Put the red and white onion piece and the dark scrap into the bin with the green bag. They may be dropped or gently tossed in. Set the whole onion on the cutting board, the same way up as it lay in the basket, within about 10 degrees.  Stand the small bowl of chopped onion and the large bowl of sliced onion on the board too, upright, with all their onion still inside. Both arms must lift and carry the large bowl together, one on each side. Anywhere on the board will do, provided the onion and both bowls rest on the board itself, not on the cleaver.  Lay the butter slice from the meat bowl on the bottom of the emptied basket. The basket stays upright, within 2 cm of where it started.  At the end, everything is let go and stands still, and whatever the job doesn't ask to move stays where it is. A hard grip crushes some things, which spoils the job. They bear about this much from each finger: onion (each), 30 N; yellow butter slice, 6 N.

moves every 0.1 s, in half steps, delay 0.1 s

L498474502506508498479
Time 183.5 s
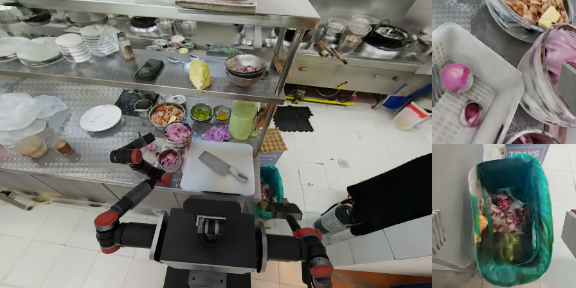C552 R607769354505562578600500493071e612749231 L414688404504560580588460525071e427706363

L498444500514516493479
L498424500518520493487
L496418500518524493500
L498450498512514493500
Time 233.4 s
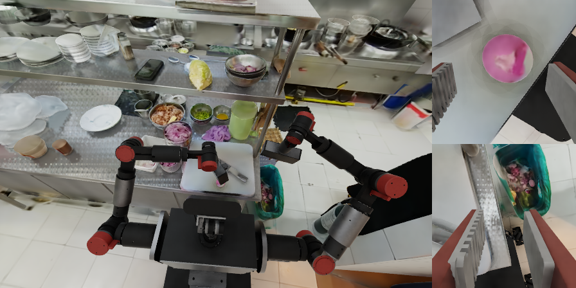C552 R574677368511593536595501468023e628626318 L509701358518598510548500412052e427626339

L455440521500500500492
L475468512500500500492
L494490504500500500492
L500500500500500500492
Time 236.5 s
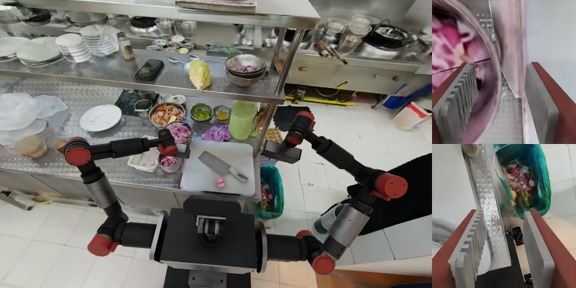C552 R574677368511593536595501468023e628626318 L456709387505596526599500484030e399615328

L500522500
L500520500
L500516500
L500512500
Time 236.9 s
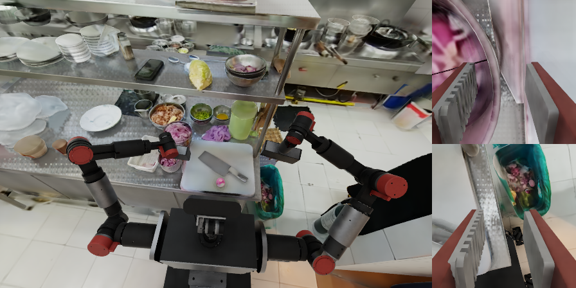C552 R574677368511593536595501468023e628626318 L456714387505596526599500484030e399616329

L500506500500500500471
L500502500500500500471
L500500500500500500480
L500500500500500500492
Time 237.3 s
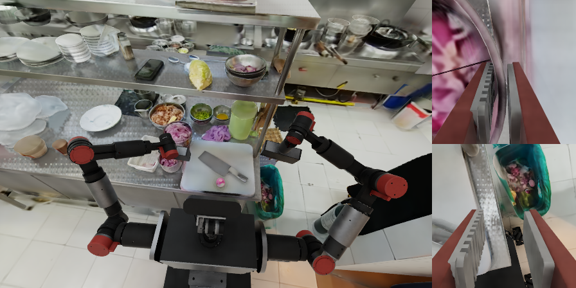C552 R574677368511593536595501468023e628626318 L456715387505596526599500484005e400616330

hold
hold
hold
L508480497
L514460493
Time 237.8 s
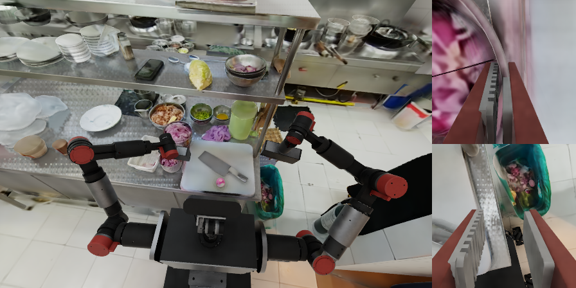C552 R574677368511593536595501468023e628626318 L456715387504596526599500484003e400616329

L529448486
L545442481
L552446474
L554450472
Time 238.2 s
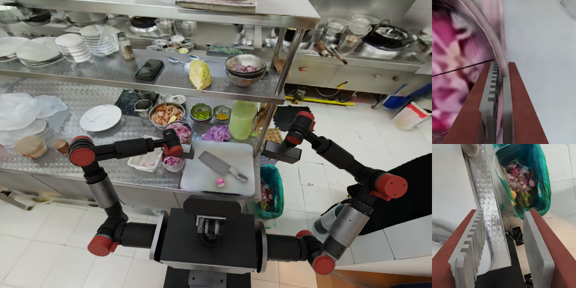C552 R574677368511593536595501468023e628626318 L463705384504597525599500484003e404614327

L556450474
L556450474
L554452472e532502500
L554452472e530506506
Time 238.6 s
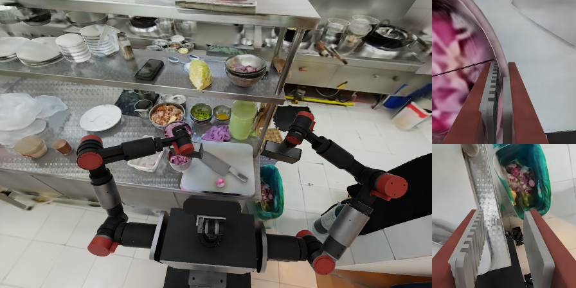C552 R574677368511593536595501468023e628626318 L475694378504597526599500484003e412613324

L545460479
L535470484
L517486491
L504496498e499504508
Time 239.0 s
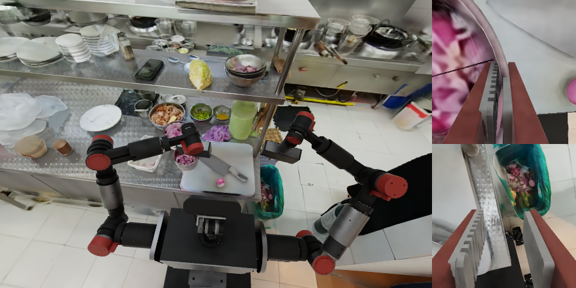C552 R574677368511593536595501468023e628626318 L484686374505597526599500484003e417613324

Le495504510
hold
hold
L508508495
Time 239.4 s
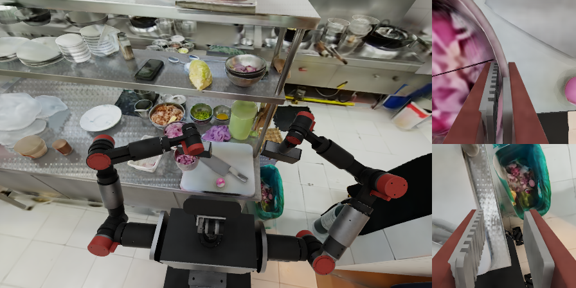C552 R574677368511593536595501468023e628626318 L483686374504596526599500484003e418614324

L516516493
L516516493
L516516493e505510516
L518520493e505512520
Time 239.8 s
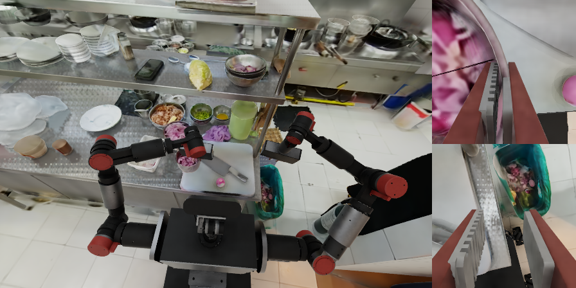C552 R574677368511593536595501468023e628626318 L486689372504596526599500484003e419614324

L512516495
L512516493
L516520493
L512514495
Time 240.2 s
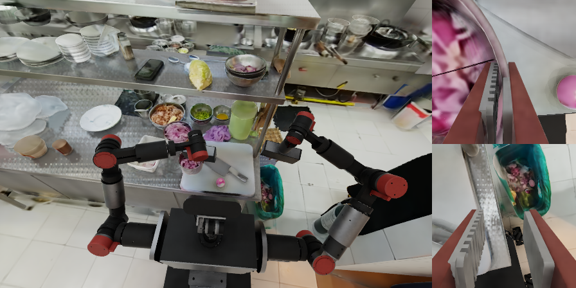C552 R574677368511593536595501468023e628626318 L490692371505596526599500484003e421616327

L510514495
L514520493
L510516495
L508516495e503508512
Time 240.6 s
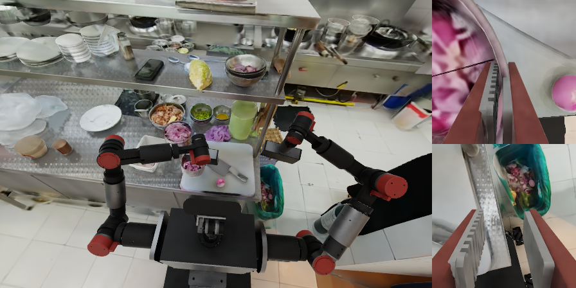C552 R574677368511593536595501468023e628626318 L492696370504596526599500484003e423616327

L512520495e505510514
L508514495
L506516496
L510520495
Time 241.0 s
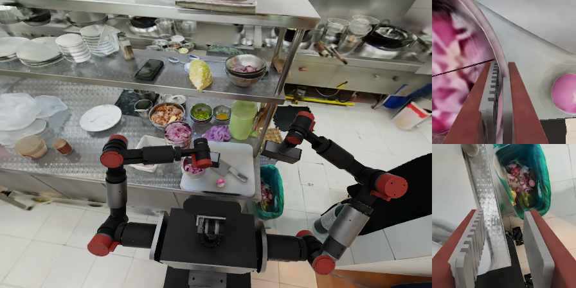C552 R574677368511593536595501468023e628626318 L493699369504596526599500484003e424617328

L510524495
L510524495
L506524498
L502524500
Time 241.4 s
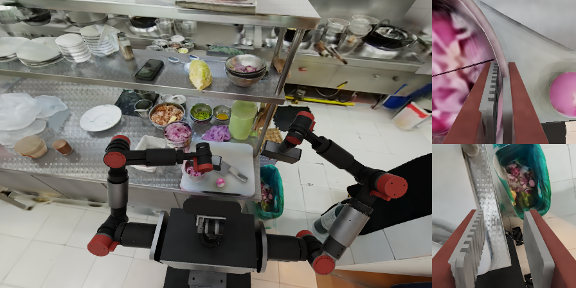C552 R574677368511593536595501468023e628626318 L495704367505596526599500484003e426618329

L500522500
L500520500
L500514500
L502510500
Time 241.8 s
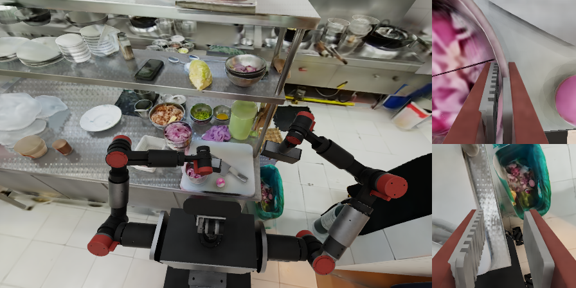C552 R574677368511593536595501468023e628626318 L495709367504597526599500483003e427619329

L502504500500500500526
L500500500500500500526
L500500500500500500519
L500500500500500500506
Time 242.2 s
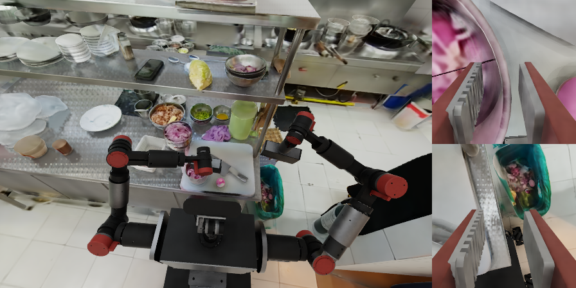C552 R574677368511593536595501468023e628626318 L496709367504596526599500483025e427619330

hold
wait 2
L500478500
L500454500
L495426508500500500492
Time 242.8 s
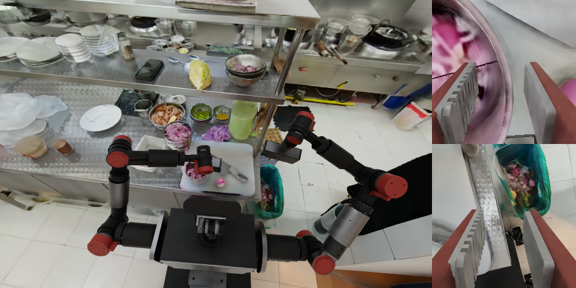C552 R574677368511593536595501468023e628626318 L495707368504597526599500484028e427619329

L491406513500500500492
L480414527
L471428540
L480460527
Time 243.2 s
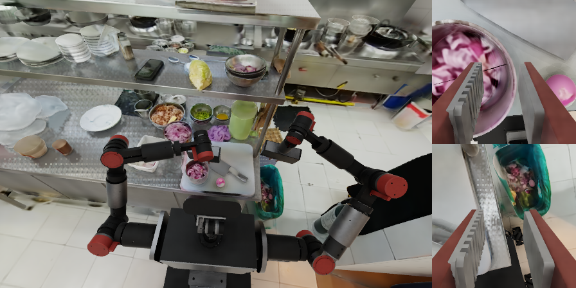C552 R574677368511593536595501468023e628626318 L493689372504596526599500483021e424617328

L494490506
hold
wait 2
L487502521504494500500e494498500
L449506572516478501500e480496501
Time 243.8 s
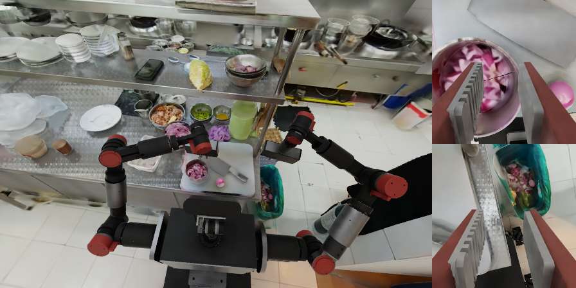C552 R574677368511593536595501468023e628626318 L491685375505596527599500485021e422617329

L399508627530460504500e466494502
L353506661538448505500e454492501
L323508661540448505500e446492502
L311512638538454505500e444494502
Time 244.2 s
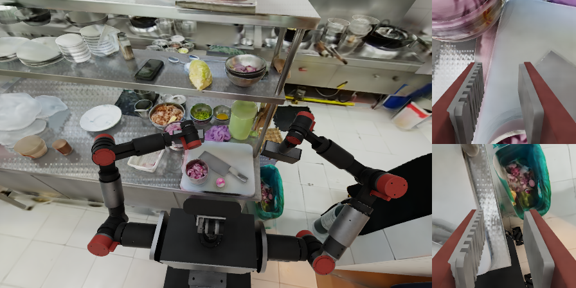C552 R574677368511593536595501468023e628626318 L466688402490588547599503516021e416616329

L325518602530462506500e448496502
L362518566520472505500e460500501
L416514534510484501500e474500502
L469506512e488500499
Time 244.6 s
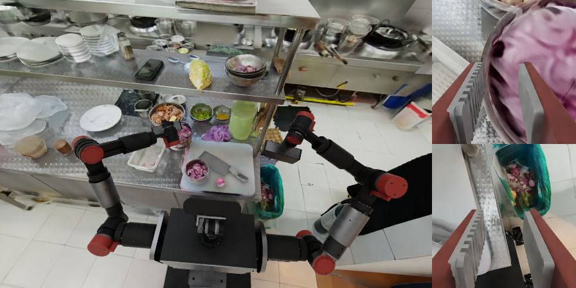C552 R574677368511593536595501468023e628626318 L433692422473577558591501541021e406616330

L494502502
hold
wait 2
R491500511502498500500e492500507
R462496537506490504500e481504519
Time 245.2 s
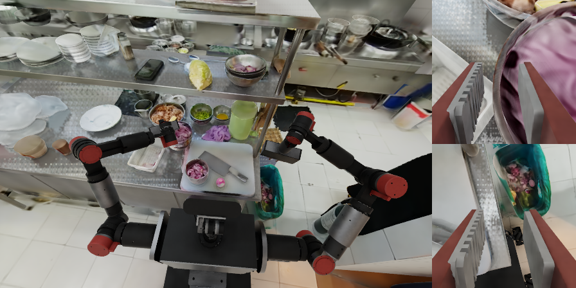C552 R574677368511593536595501468023e627627319 L431692423473577558591500542021e405616330

R425490571515480509500e464510537
R387486600521472513500e448520554
R356482620525466516500e431530567
R333480634529462518500e419542572
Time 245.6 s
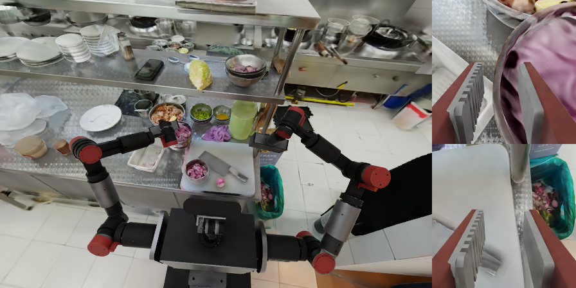C552 R551674389495587550599512488023e616631329 L431692423473577558591500542021e405616330

R319480637533460518500e407554573
R311484634535460518500e399566571
R314494627535464516500e392578562
R326506616533468514500e389584552
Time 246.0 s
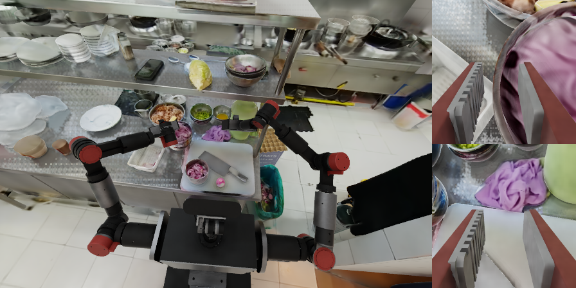C552 R518670415471571564596522518023e600642341 L431692423473577558591500542021e405616330

R341522599531472510500e390588538
R358540584528476506500e395588523
R376556565526480502500e403584511
R395568547522484498500e412576500
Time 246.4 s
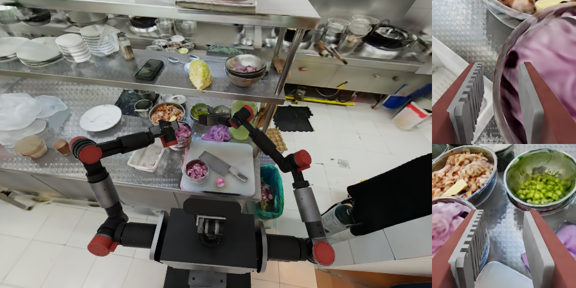C552 R483676437453551572588519544023e576661348 L431692423473577558591500542021e405616330

R412572530516488497500e421564491
R429568517512490495500e435552487
R448556506508492495500e453538487
R468534500504496498500e473520492
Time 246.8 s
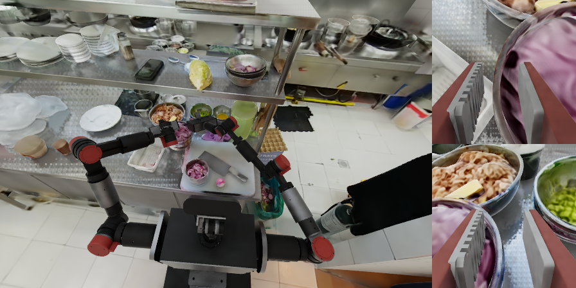C552 R469688442449546573585512552023e563672347 L431692423473577558591500542021e405616330

R488512499e488506495
R498502500
hold
hold
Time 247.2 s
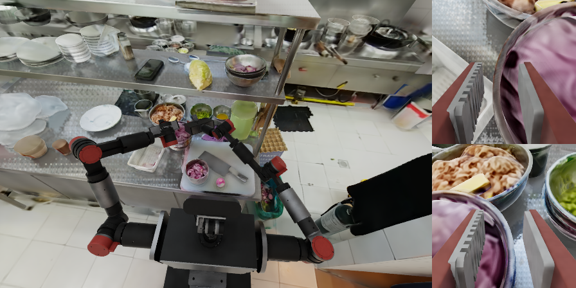C552 R466691442449545573584511553023e560674346 L431692423473577558591500542021e405616330

hold
R498512502 L500508500
R494522502 L500516502
R496526502 L500520502
R496526500 L498520502
R496526502 L498520500
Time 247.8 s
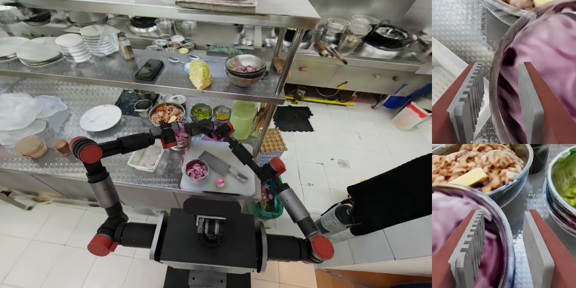C552 R466695443449545573584511553023e560676346 L431694423473576559591499542021e405616330

R496526502 L500520500
R498526500 L500520500
R500526500 L500520500
R500524500 L500518500
